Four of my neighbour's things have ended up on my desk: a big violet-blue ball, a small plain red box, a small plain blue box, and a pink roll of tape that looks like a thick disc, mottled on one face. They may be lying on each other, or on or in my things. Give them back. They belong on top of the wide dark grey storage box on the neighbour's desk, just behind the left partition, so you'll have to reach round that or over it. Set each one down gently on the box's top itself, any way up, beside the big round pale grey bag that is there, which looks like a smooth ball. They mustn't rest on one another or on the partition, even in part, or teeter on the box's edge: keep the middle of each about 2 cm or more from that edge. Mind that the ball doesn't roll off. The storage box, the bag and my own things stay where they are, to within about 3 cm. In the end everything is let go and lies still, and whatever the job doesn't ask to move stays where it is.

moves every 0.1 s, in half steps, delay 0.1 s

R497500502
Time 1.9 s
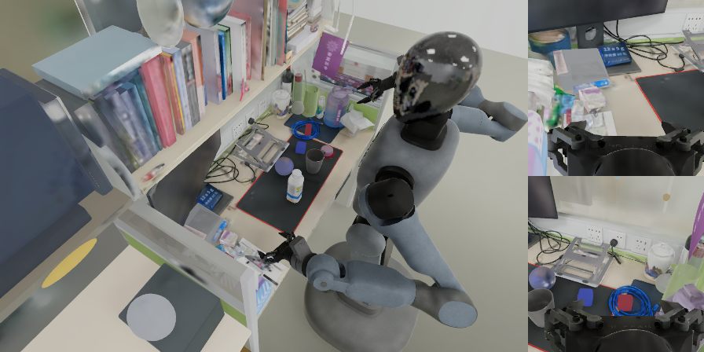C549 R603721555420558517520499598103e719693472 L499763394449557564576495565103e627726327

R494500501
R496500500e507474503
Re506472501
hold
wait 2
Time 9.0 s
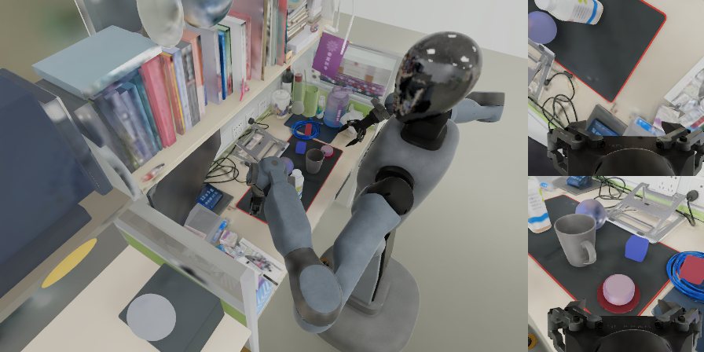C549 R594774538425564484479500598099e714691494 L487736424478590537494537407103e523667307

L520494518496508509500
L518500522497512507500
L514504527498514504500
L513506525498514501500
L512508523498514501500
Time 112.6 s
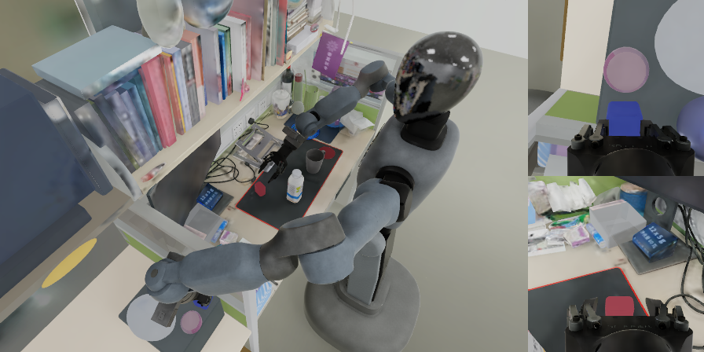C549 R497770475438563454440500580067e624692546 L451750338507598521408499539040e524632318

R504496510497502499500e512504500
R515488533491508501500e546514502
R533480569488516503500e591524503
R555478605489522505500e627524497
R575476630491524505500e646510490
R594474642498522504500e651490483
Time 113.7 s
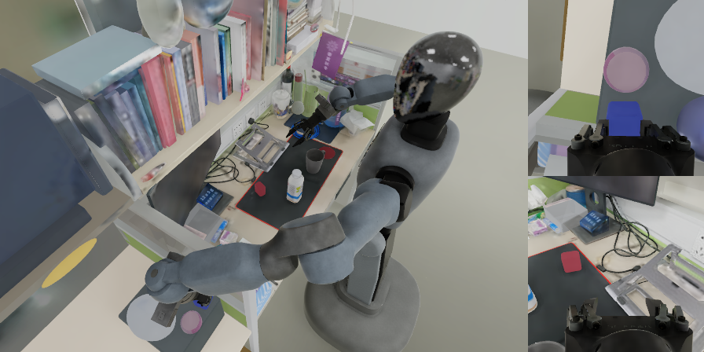C549 R530760524427561470463501593067e670687541 L451750338507598521408499539040e524632318

R503498498
hold
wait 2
L500506500
L500510500
L499514503
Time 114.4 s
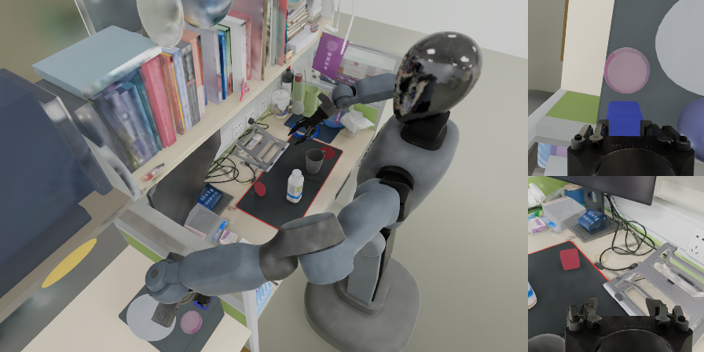C549 R531759523427561470463500593067e672685540 L452751338508598521408499539040e524633318

L498508504
L499508503
L498508501e502516487
L500500500
hold
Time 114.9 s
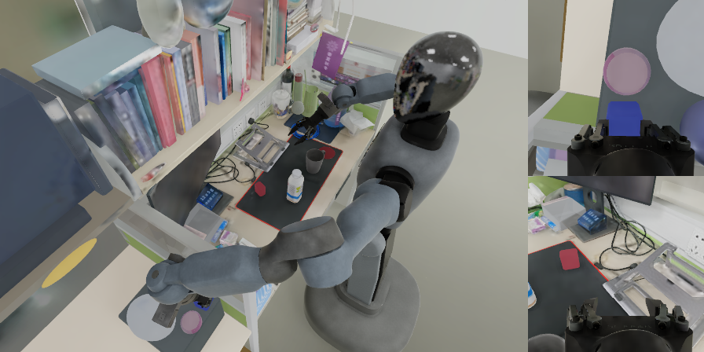C549 R531759523427561470463500593067e672685540 L451752338507598521408499539040e524634317

hold
hold
L500502500500500500527
L500502500500500500527
L500500500500500500523
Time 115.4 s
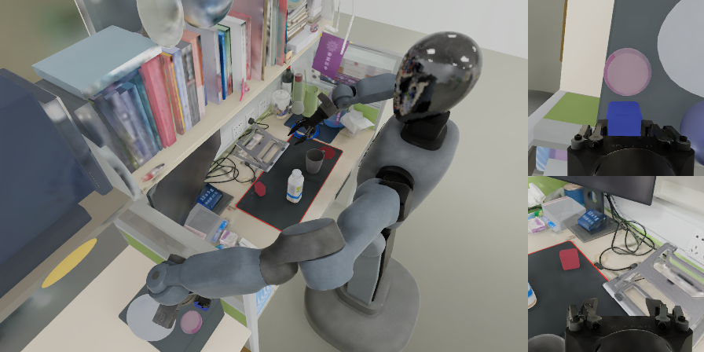C549 R531759523427561470463500593067e672685540 L451752338507598521408499539059e524635316

L500500500500502500508
hold
hold
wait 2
L500490500
L500480500
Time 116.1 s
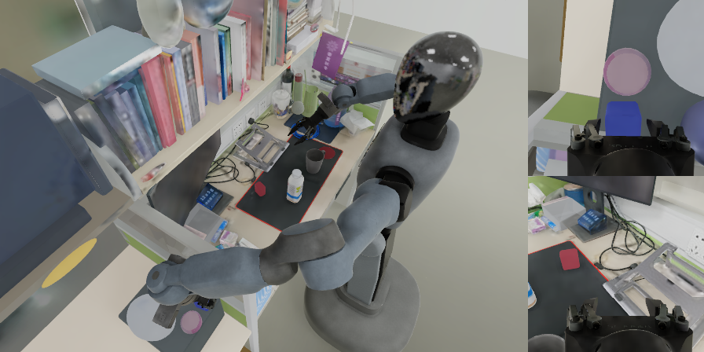C549 R531759523427561470463500593067e672685540 L452752338508598521408499540066e525634316

L498460501
L498448501
L490430499499498503500
L485420495
L468404489500494512500
